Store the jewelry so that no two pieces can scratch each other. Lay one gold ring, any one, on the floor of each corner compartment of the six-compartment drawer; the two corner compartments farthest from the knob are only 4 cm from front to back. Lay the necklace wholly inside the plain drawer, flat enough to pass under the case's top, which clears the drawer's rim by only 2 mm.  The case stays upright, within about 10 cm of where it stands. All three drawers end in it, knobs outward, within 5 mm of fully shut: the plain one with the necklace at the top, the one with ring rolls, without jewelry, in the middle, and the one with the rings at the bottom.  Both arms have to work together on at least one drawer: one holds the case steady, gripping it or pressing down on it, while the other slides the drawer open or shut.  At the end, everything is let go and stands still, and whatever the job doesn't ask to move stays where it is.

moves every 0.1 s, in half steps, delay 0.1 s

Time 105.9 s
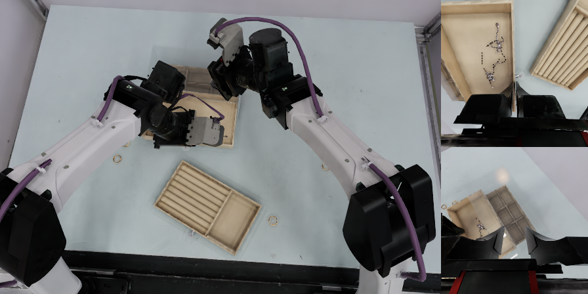C574 R498656341433551555562498578050 L477674304539592499489504401004

R518578477479504487500 L491494449490502502497
R520578478479504487500 L492494438490502502497
R520578478479504487500 L492492431488500502497
R520578478479504487500 L491492424488498502497
R520578478479504487500 L489492424488498502497
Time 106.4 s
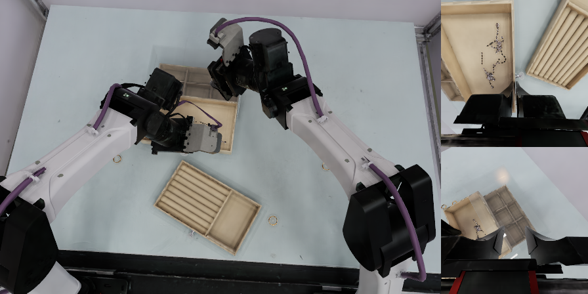C574 R498656341433551555562498578050 L476675299539592499487505401004

R520578478479504487500 L488490421494502504497
R518578477479504487500 L487488427496504505497
R518578477479504487500 L490484446500504504497
R518578477479504487500 L493478460506510502497
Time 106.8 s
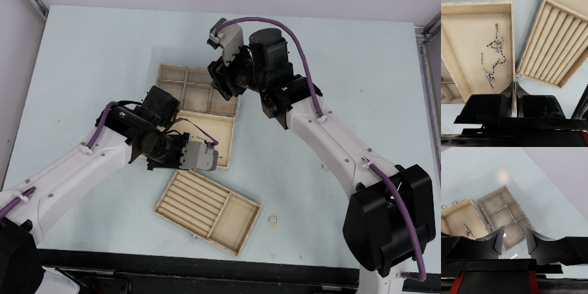C574 R498656341433551555562498578050 L473676289538592495485501401004

R520578478479504487500 L495476470510514502497
R520578478479504487500 L498470475514518502497
R520578478479504487500 L501466483518518499497
R518578477479504487500 L504468500518516499497
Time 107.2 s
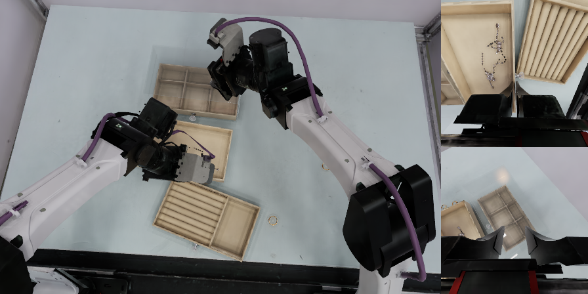C574 R498656341433551555562498578050 L471676284536593494481501402004

R518578477479504487500 L506472511516514498497
R520578478479504487500 L508474521513512499497
R520578478479504487500 L508474521513510499497
R520578478479504487500 L511474520512508498497
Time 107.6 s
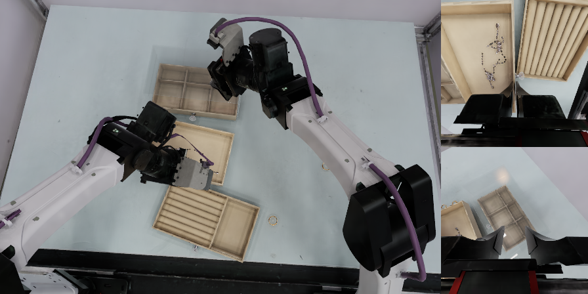C574 R498656341433551555562498578050 L471675284536593495477504403004

R518578477479504487500 L512474518512506498497
R520578478479504487500 L512474518512506498497
R520578478479504487500 L513474516512504498497
R520578478479504487500 L513474516512504498497
R518578477479504487500 L511476515510504498497
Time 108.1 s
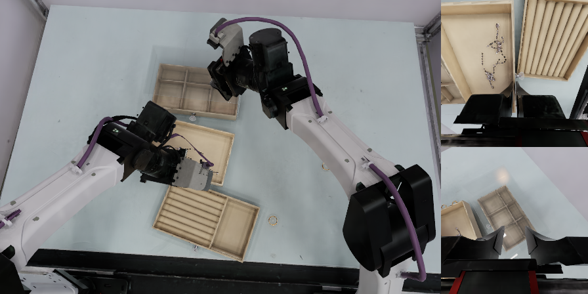C574 R498656341433551555562498578050 L471675285536593496476505403004

R518578477479504487500 L509478515507504499497
R518578477479504487500 L506484507
R520578478479504487500 L503490499
R520578478479504487500 L501496494
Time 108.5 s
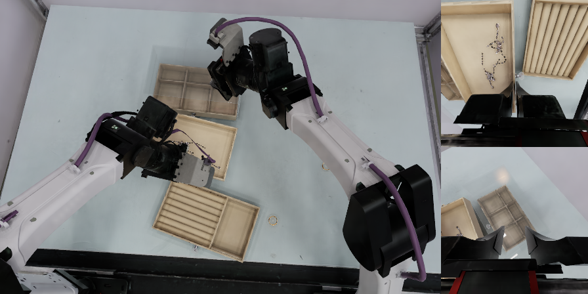C574 R498656341433551555562498578050 L472673287537593499475509404004

R520578478479504487500 L498498495
R520578478479504487500
R518578477479504487500
R518578477479504487500
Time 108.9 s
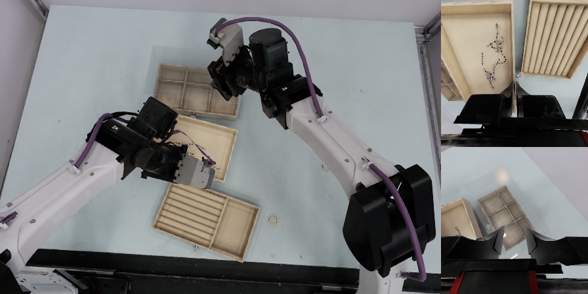C574 R498656341433551555562498578050 L472672286536593498474508404004

R518578477479504487500
R520578478479504487500
R520578478479504487500 L504494502499498497497
R520578478479504487500 L506488502
R520578478479504487500 L508486501498500495497
R520578478479504487500 L508490508
R520578478479504487500 L507496509
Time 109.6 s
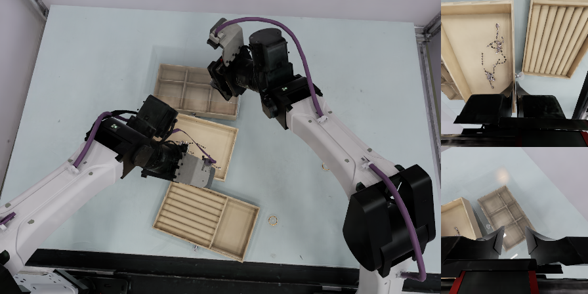C574 R498656341433551555562498578050 L473671287537593498474508404004

R518578477479504487500 L508500508
R518578477479504487500 L506504511
R518578477479504487500 L505510513494500498497
R520578478479504487500 L504514510493500497497
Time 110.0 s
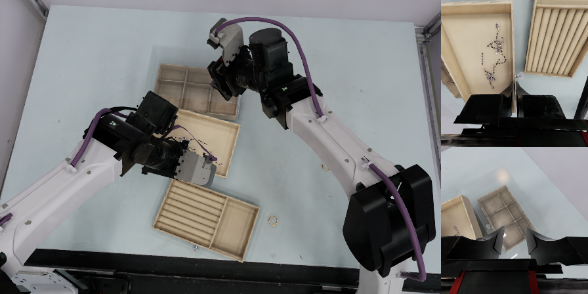C574 R498656341433551555562498578050 L474668289538593500473511404004

R520578478479504487500 L501518513492498499497
R520578478479504487500 L499522513489498500497
R518578477479504487500 L500522511489498500497
R518578477479504487500 L503520514492498499497
